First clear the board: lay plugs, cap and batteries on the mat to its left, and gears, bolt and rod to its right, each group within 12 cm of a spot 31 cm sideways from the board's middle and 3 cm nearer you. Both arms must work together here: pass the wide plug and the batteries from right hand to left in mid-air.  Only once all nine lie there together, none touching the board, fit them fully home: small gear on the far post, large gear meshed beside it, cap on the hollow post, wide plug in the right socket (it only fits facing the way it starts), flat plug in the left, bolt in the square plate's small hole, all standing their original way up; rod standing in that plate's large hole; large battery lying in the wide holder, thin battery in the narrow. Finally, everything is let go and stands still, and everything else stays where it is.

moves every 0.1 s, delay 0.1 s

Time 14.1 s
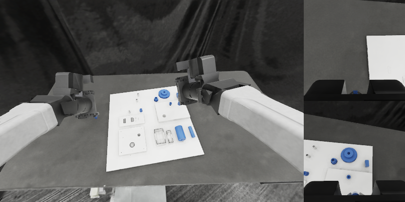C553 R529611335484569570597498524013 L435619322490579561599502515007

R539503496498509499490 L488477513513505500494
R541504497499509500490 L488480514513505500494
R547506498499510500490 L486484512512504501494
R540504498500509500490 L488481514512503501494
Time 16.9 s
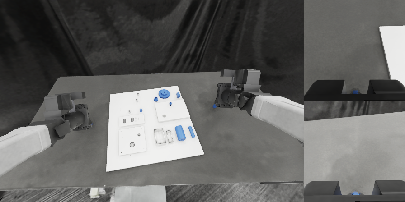C553 R572626343508568573599499490013 L427632319493574567599500511007

R508516493496502500490 L498500513504501501494
R508515493496502500490 L498500511503501501494
R507514493497502500490 L499500508
R505510494 L499500505
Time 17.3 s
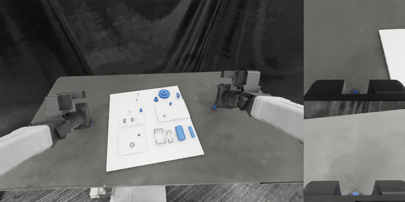C553 R574629342509570571599499489013 L427632322492571570599501510007

R502505497 L500500503
hold
hold
hold
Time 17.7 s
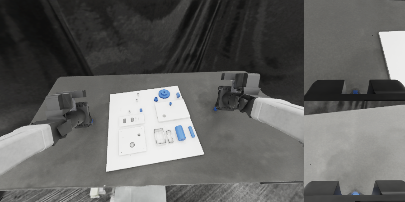C553 R574629341509570571599498488013 L427632323492571570599501510007

hold
R500497499499500500527 L500496499500500500528
R500494499499500500527 L500493499500500500528
R500483499499500500525 L500481499500500500524
R500473499 L500468500
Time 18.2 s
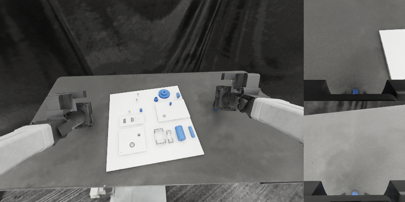C553 R574630341510570570599498488041 L427633321493573567600501510035

R498458499 L504452504502501500500
R497442501 L509439505504502500500
R489438500502497500500 L523438506505505500500
R479438497502495500500 L533441505506508500500
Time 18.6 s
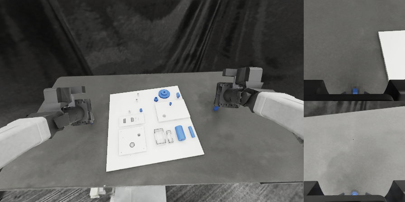C553 R574621342510571569599498488040 L428624324494574567600501509034

R480450493501495500500 L532455502505507500500
R472461493501493500500 L537469501504508500500
R464470492501492500500 L538477500504508500500
R458473493501490500500 L544478504505509500500
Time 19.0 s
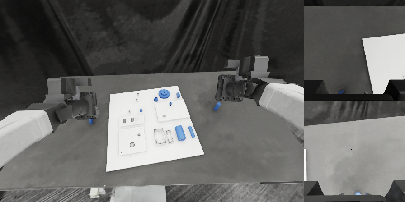C553 R568617342507572569600498492040 L439621324500575566600501499034

R454476493502489500500 L549479508506510499500
R453478494503489501500 L549482510506510499500
R453482493503489501500 L547488510505510499500
R463483493503491501500 L535492508504507499500
